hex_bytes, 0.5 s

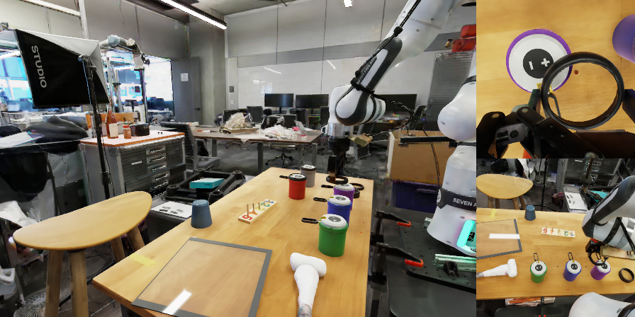R 372 295 889, -1 100 -1, -60 -1 -80, 79. Camera 426, 0 23 97, 100 1 0

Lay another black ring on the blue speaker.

8D5ABE80B80A7F97FB845
